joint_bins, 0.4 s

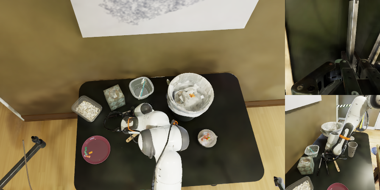R joints -2 47 14 -116 6 178 50, 628 153 19, 25 22 -94, 74 59 33, 13. Camera -23 97 1602, 46 0 -89, 0 -100 0

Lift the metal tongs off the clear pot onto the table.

128 128 128 128 127 126 129 78
